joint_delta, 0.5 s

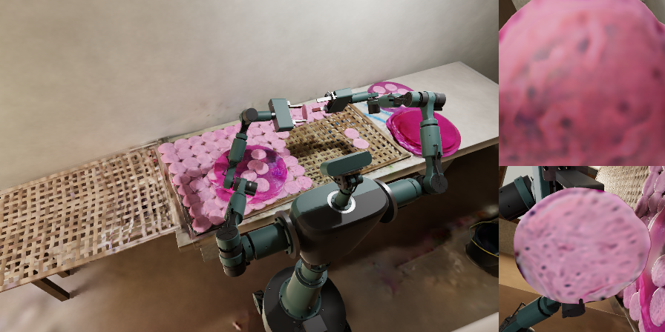R joints 33 72 84 70 77 92 -61, 525 -215 326, 15 99 -7, 37 -12 -92, 79. L joints -155 -116 114 -58 -72 67 -111, 516 -130 309, -6 -98 -17, 91 -12 39, 65. Camera -396 481 1182, 61 -23 -76, -36 -93 0

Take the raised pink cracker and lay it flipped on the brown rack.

R511562535570545438455501 L500500500500500500500497
